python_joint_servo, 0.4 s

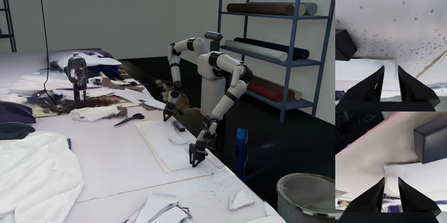R joints -64 65 -120 -122 -66 26 -45, 235 -217 23, 31 -14 -94, 43 90 0, 32. L joints -35 86 -70 -99 -100 -18 -1, 310 423 20, 35 -3 -94, 4 100 -2, 32. Camera 917 1699 822, -32 -88 -34, -94 34 0
right.servo_j([-1.122, 1.132, -2.097, -2.125, -1.150, 0.447, -0.782])
right.gripper.move(0.032)
left.servo_j([-0.612, 1.506, -1.225, -1.720, -1.747, -0.315, -0.019])
left.gripper.move(0.032)

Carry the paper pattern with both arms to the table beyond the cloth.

right.servo_j([-1.119, 1.137, -2.093, -2.115, -1.148, 0.446, -0.780])
right.gripper.move(0.000)
left.servo_j([-0.613, 1.508, -1.227, -1.719, -1.750, -0.315, -0.029])
left.gripper.move(0.000)
